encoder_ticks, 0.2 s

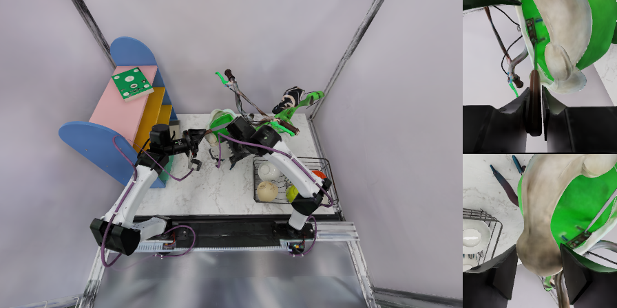R joints 49 101 124 -79 9 -72, 302 -41 325, 47 33 -82, 72 38 57, 56. L joints -15 68 68 -21 47 116, 335 109 353, 41 -87 -26, 2 30 -95, 13. Camera -137 -7 960, 52 0 -85, -1 -100 0
2605,3198,3455,1150,2151,1231,56,1875,2825,2818,1805,2584,3366,13

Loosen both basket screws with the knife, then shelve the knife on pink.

2605,3198,3455,1150,2151,1231,15,1872,2821,2814,1815,2577,3358,0
